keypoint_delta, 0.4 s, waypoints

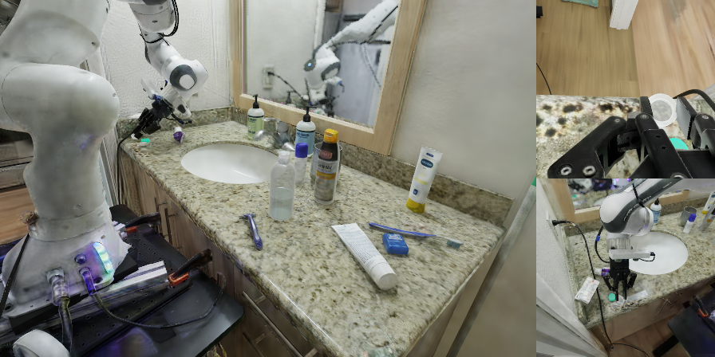R -479 327 1030, -70 66 -26, -53 -25 81, 29. Camera 382, 1 44 90, 100 -3 0

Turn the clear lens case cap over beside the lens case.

R554504476456477564486471500
